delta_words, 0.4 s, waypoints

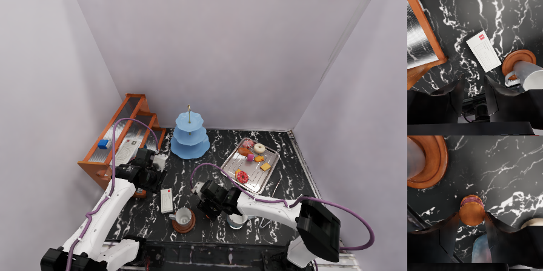R 46 797 257, -39 89 23, 53 1 85, 41. L -201 692 318, 14 91 39, 94 0 -34, 33. Camera 847, 1 74 68, 100 -2 0

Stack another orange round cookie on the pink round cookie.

R left 1 up 1 away 1 tipaway 0 close 41 L right 0 open 1
